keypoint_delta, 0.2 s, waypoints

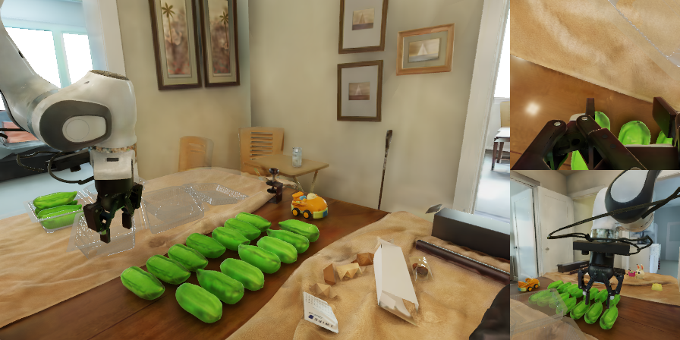R -317 319 658, -16 98 15, 39 -7 92, 60. Camera 435, 0 27 96, 100 2 0

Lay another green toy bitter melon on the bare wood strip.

R470503544505500483494503497
